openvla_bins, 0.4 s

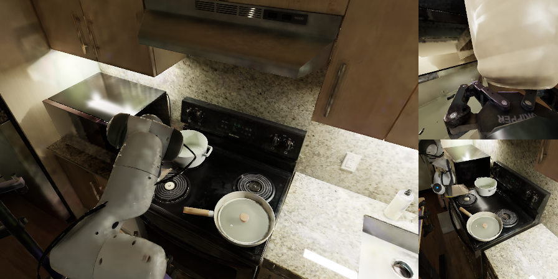R -458 278 1279, -60 15 79, 40 91 13, 88. Camera 1097, 0 -76 -65

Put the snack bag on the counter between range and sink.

128 128 128 127 128 128 255
